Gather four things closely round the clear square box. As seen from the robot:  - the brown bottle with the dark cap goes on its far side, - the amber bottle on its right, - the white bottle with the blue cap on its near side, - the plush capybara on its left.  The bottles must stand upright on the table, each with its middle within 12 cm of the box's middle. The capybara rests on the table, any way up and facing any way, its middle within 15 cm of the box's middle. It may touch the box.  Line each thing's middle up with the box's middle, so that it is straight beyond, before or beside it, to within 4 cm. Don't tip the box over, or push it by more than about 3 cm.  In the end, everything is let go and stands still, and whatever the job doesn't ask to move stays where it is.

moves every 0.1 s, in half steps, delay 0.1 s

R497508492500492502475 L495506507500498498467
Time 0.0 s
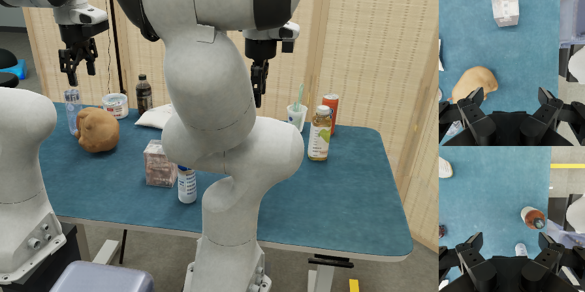C529 R524609489501600498478498402085e495522376 L405608522501600500473500404085e374523408

R495516485501482506475 L491514516500494498467
R487536464501452516478 L479534539499484492467
R479556443503424526493 L466554559496474489482
R470570428501400536500 L453584586492456479500
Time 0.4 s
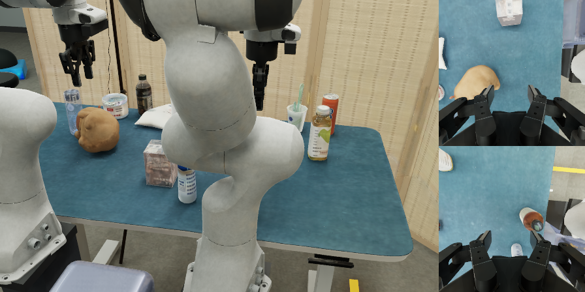C529 R524611487499600497491497400060e496522375 L404608525502600502476502403053e375522410

R463576421497386541500 L444606606491442471500
R461576420493384540500 L439620619492432467500
R463574419486386535500 L436624626491426465500
R470558434488412525500 L435620630494426467500
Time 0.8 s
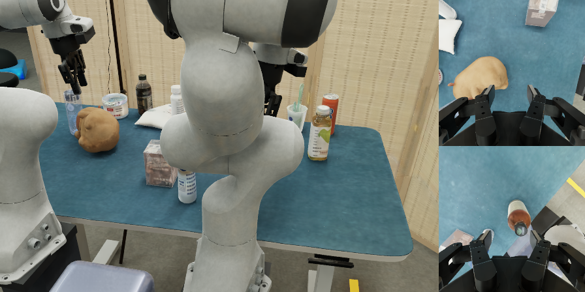C529 R521621477482598490546499411059e505523372 L396620539517598505503504400052e377517424

R479548451489436516500 L435616632498428468500
R488532470491462508500 L441604621500440476500
R497520482492478503500 L449594609501454482500
R500514490492488501500 L467572583500470490500
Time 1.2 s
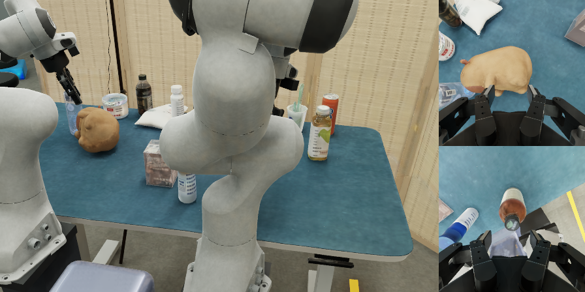C529 R517627470479596481571502429059e510524372 L386636556531594514539501408052e379514447

R502510491494492501500 L479552565501482494500
R502510491494494501500 L492530542499490496500
R502510491494494501500 L498516525
R501510494494496501500 L501508514
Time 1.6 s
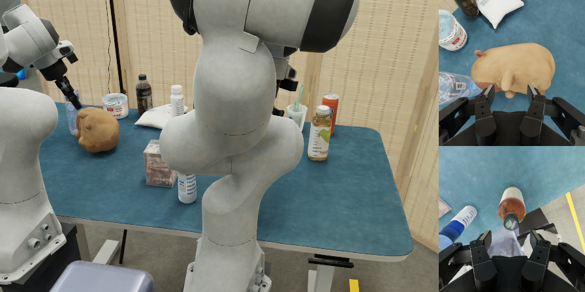C529 R517627469479596480573501431059e510524372 L382643564532593518549500413052e381516460

R500508498 L501506508
L503508506
L503508506
R503496504 L503508506
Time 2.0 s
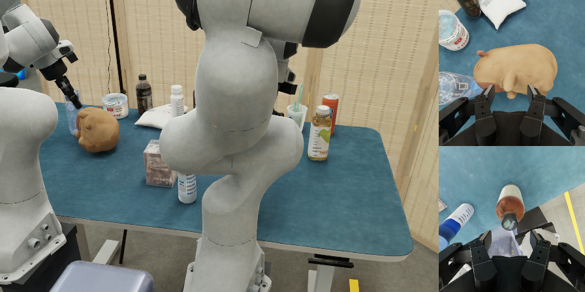C529 R517629468479595476574500433059e511523374 L382643565533593518549500413052e381516461

R503494506 L501508504
R503494504 L501508504
R502496502 L498506502
hold
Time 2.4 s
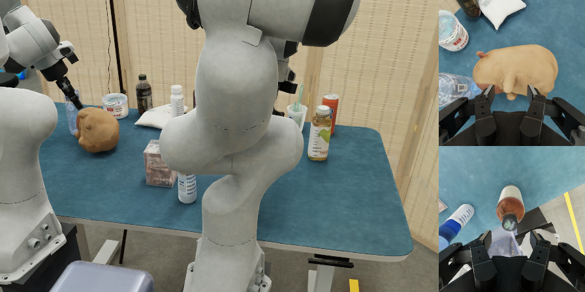C529 R517629469479595477574500432059e511523374 L383644565533593518549499413052e381516462

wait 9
R500512500
R498524502
R498540502
R499556504
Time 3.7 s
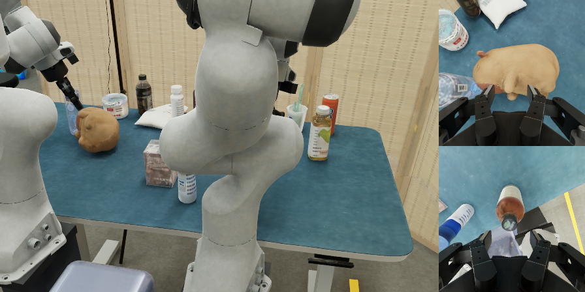C529 R518629469479595477574500432059e511522375 L382644566533593518549499413052e381516463

R499566504
R497566505
R497556505500500498460
R497544505502500498460
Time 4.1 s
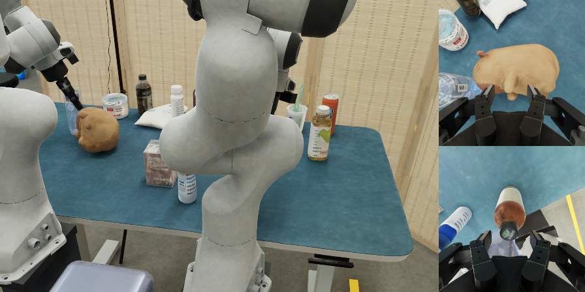C529 R518636469478595476574500432058e511521378 L382644566533593518549499413052e381516463

R497530507502500498460
R495520507504500499460
R495516505502500500472
R497516505502500500472
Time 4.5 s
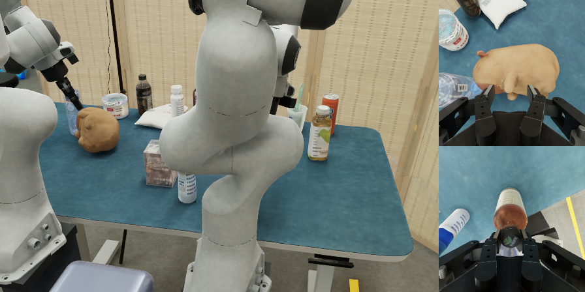C529 R518638469479595476574499432028e512520381 L382644566533593518549499413052e381516463

R495506505502500500472
R495496505
R496476503
R496456503
R496446503
R497436507
R495444507
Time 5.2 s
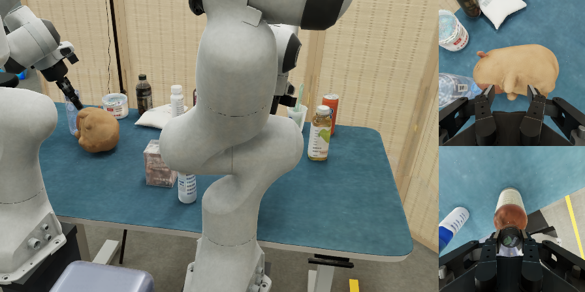C529 R518636469478594474574499433028e512520381 L383644566533593518549499413052e381516463

R493454507506502499490
R492464503506502499490
R490470502
R492472501
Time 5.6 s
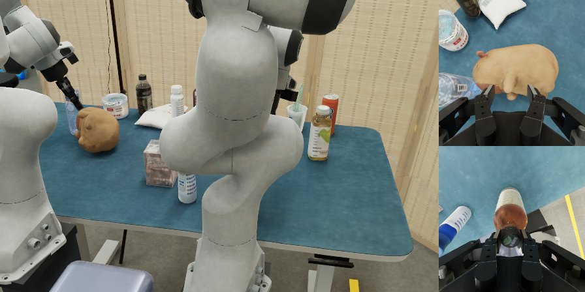C529 R518634469478594475574499433028e512520379 L383644565533593518549499413052e381516463

R492472501
R492474503
R494480503
R494488503
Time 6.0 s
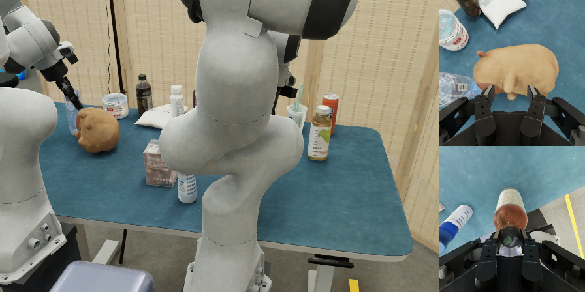C529 R518631469479595476574500433028e511521377 L382644565533593518549499413052e381516463

R496498501
R498504500
R500506500
R500508500
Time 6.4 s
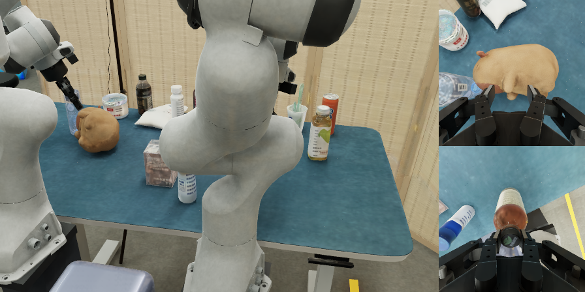C529 R517629469479595478574500432028e511523374 L382644565533593518549499413052e381516463

R500508500
R500508500
R500508500
R500506500
R500506502
R501504504
R501502504
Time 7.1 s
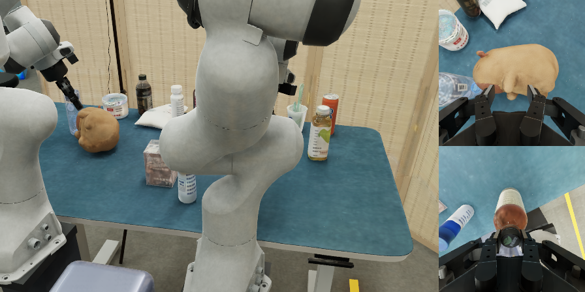C529 R517630469479595477574500432028e511522375 L382644565533593518549499413052e381516463

R501502504
R503500506
R503498506
R503498506
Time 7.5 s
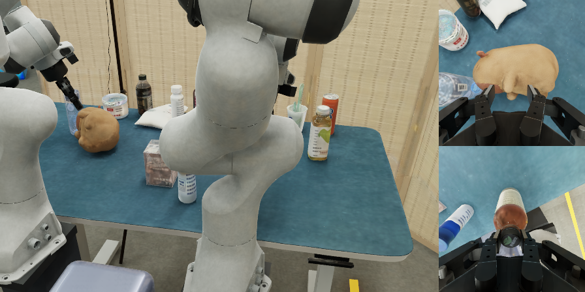C529 R517631469479595477573500432028e511522375 L382644565533593518549499413052e381516463

R501498504
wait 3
R496498513
R491498526
R475498564
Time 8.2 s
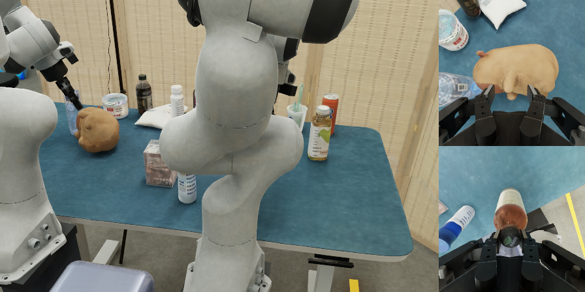C529 R517630470478595478573501431028e511522376 L382644565533593518549499413052e381516463

R463498594
R444498635
R432500661493496497490
R425504677493498495490
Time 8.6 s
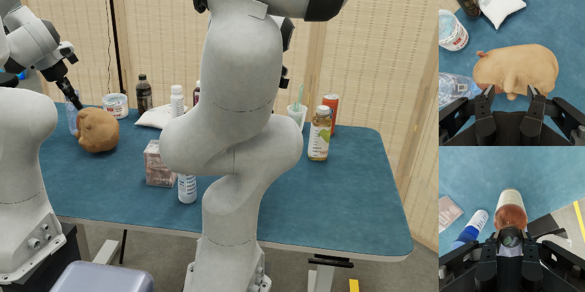C529 R510629486477595480573504432028e512517391 L382644565533593518549499413052e381516463

R422506683493498495490
R418506682493500495490
R417504678493500495490
R409498669495502495490
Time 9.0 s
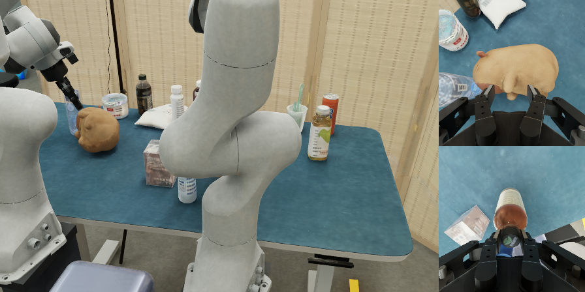C529 R497630512478595479574502433028e508515418 L382644565533593518549499413052e381516463

R402494661495502497490
R395488625495502497490
R393484593495502497490
R386486545495502497490
